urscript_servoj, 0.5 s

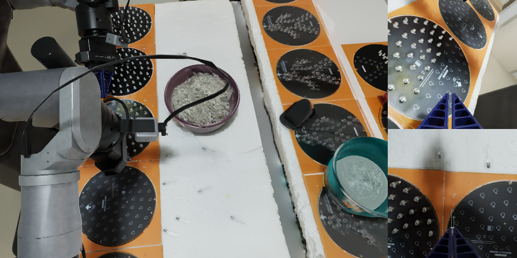R joints -46 -41 49 -139 -51 109 -8, 244 -101 74, 20 6 -98, 8 -100 -5, 4. L joints 20 23 6 -123 87 86 128, 169 91 60, 9 -89 -44, -67 -38 64, 6. Camera 381 -323 643, 3 45 -89, 100 -7 0
servoj([-0.8032, -0.7186, 0.8534, -2.4205, -0.8838, 1.9076, -0.1469]) # right
rq_move(245) # right
servoj([0.3455, 0.4088, 0.1043, -2.1444, 1.5208, 1.5032, 2.2352]) # left
rq_move(240) # left

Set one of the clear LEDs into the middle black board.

servoj([-0.9703, -0.5666, 0.9756, -2.2935, -1.1186, 1.9109, 0.0861]) # right
rq_move(255) # right
